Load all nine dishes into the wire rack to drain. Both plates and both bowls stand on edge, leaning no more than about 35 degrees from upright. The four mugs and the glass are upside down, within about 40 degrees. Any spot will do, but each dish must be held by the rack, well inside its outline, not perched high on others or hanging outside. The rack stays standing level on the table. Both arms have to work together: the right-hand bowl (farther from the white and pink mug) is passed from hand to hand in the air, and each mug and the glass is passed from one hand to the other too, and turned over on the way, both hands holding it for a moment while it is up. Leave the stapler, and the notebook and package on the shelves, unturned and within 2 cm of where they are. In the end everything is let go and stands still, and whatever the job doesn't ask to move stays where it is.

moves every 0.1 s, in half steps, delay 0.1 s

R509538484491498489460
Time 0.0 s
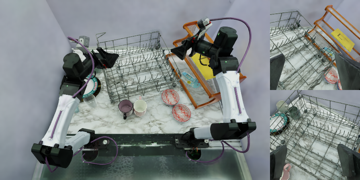C560 R555630384428515567569513571091 L475635374555498584573451452091

R516578466480494477460
R528616450471492466460
R537634434466492460484
R546640424466490457488
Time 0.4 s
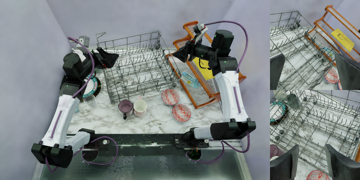C560 R556641381428529563569514571044 L475635374555498584573451452091

R552640418466488454500
R556638416466486454500
R557638417465486453500
R562638416462484453500
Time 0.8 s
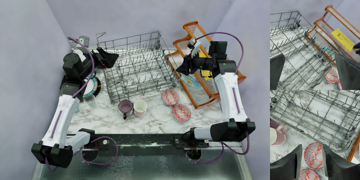C560 R563662371434554552568513572037 L475635374555498584573451452091

R564634415462482453500
R570632418462480453500
R573634421459480453500
R575634422456478456500
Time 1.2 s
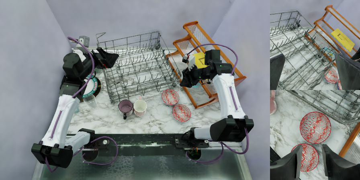C560 R572682360445575536565512575037 L475635374555498584573451452091

R578634424454478459500
R574624437458482466500
R571612448466486472500
R550588459475490483500
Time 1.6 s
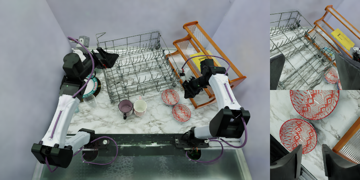C560 R582702350458590514562517577037 L475635374555498584573451452091

R533570465482494490500
R517542481491496495500
R509522490494496498500
R505508497
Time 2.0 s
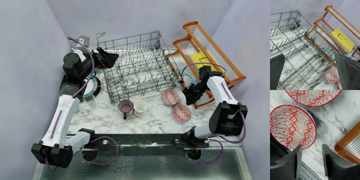C560 R587712346464593504561520577037 L475635374555498584573451452091

R504504496
R502504494
R504502493
R501502493
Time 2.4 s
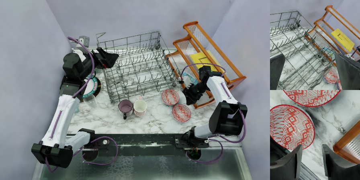C560 R587713346464593504560520577037 L475635374555498584573451452091

R501500496
R498500496
hold
R498498496
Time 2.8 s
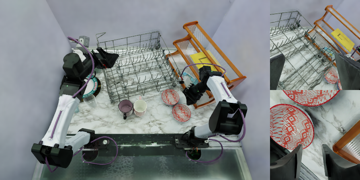C560 R587713346464593504560520577037 L475635374555498584573451452091

R498498496
hold
hold
hold
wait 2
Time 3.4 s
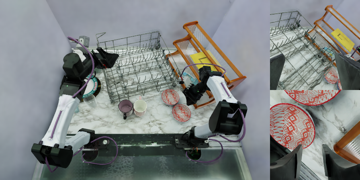C560 R587713345464593503560521577037 L475635374555498584573451452091

hold
R500510506503500500500
R498522509506502500500
R495538509506500500500
R493554505
R493556505
R493552505
